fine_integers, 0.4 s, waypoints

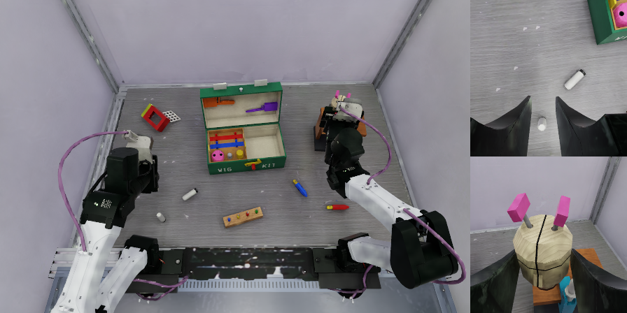R 395 -281 275, 97 -23 12, -24 -97 6, 51. L 208 277 213, 76 -6 -64, -8 -100 -1, 24. Camera -159 17 955, 50 2 -87, 0 -100 -2
39451,-28089,27470,19466,-1613,21725,5132,20824,27653,21318,28212,-1174,13149,2444

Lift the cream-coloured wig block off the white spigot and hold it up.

37147,-13986,22713,21109,6117,21282,1059,21174,26370,22894,28040,-493,12338,2346
